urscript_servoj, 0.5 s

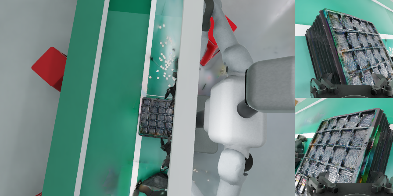R joints 19 23 -117 120 102 18 -3, 281 -77 107, 34 72 -61, 36 -70 -62, 89. L joints 25 -11 61 -111 -92 7 14, 283 142 111, 30 -75 -59, -32 -66 67, 89. Camera 395 128 1476, 2 -16 -99, -99 -11 0
servoj([0.3236, 0.4059, -2.0480, 2.0935, 1.7828, 0.3166, -0.0479]) # right
rq_move(0) # right
servoj([0.4447, -0.1995, 1.0619, -1.9308, -1.6109, 0.1211, 0.2517]) # left
rq_move(0) # left

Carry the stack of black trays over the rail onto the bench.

servoj([0.5125, 0.1465, -2.0998, 2.1713, 1.7036, 0.0864, -0.1039]) # right
servoj([0.4073, -0.0587, 1.0341, -1.9907, -1.6286, 0.1862, 0.3252]) # left
